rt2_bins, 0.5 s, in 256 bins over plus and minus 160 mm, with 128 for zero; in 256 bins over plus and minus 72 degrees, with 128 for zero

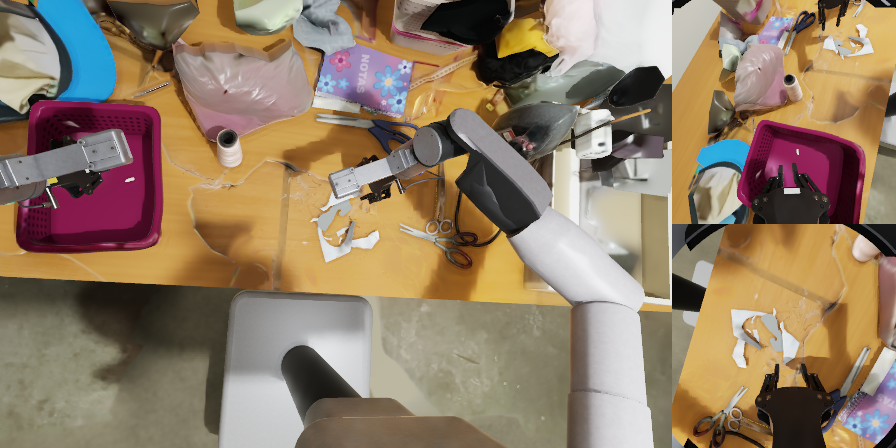R 461 -15 58, -7 19 -98, 92 38 0, 40. L 429 454 147, 39 -27 -88, -88 -38 -28, 17. Camera 262 210 862, 14 -21 -97, 6 -97 22

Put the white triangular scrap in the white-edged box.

0 128 132 105 128 129 129 114 128 128 128 128 128 128 192
